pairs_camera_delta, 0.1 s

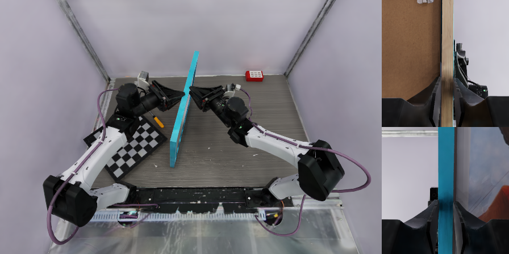R 9 -142 691, -59 -74 31, -9 44 89, 20. L -39 -120 671, 76 -51 40, 16 -45 -88, 15. Camera 856, -2 -50 -87

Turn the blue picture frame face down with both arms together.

R: position x=+0 y=+4 z=+6 rotation rx=-1.1 ry=-1.3 rz=+0.7 grip=-19 | L: position x=-3 y=+6 z=+8 rotation rx=-1.4 ry=+1.0 rz=+0.0 grip=-15
